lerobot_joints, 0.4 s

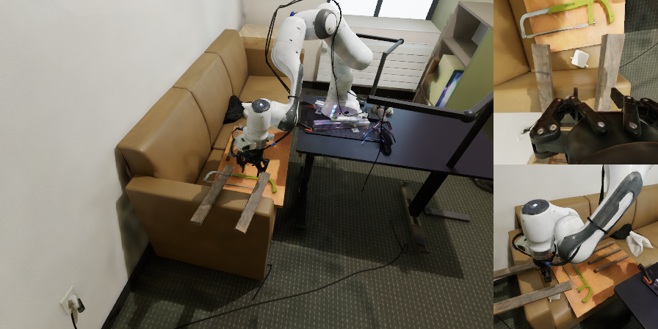R joints 40 46 22 -99 -34 143 -5, 346 579 346, 9 2 -100, -99 9 -9, 66. Camera 151 1418 1197, 18 -71 -68, -97 -25 0
{"j1.pos": 39.6, "j2.pos": 45.9, "j3.pos": 22.0, "j4.pos": -99.2, "j5.pos": -33.5, "j6.pos": 143.4, "j7.pos": -4.9, "grip.pos": 75}

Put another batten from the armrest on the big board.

{"j1.pos": 44.9, "j2.pos": 51.8, "j3.pos": 22.8, "j4.pos": -87.5, "j5.pos": -31.1, "j6.pos": 135.4, "j7.pos": -4.2, "grip.pos": 74}
